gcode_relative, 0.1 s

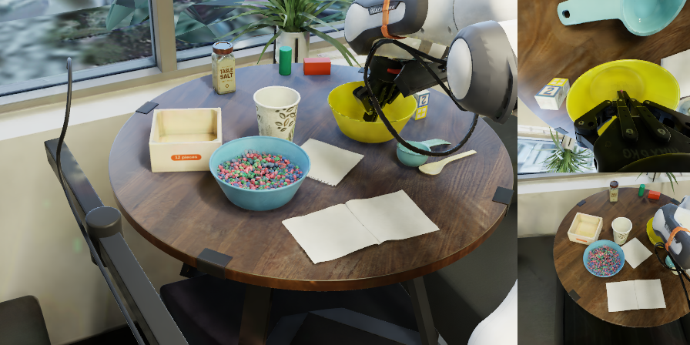R 742 -109 38, 25 9 -96, -31 95 1, 6. Camera -415 506 759, 79 -26 -55, -31 -95 0

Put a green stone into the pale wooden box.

G91 G1 X0.1 Y-0.1 Z0.5 A0.0 B0.0 C0.0 S16.1
